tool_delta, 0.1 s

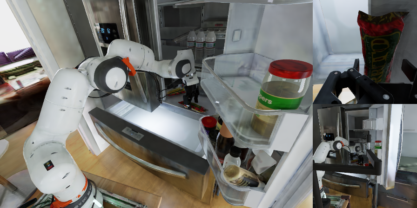R 168 575 774, 14 98 -13, 64 1 77, 80. Camera 862, -6 57 82, 99 11 0

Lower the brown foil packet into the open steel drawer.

R499500511497501497499
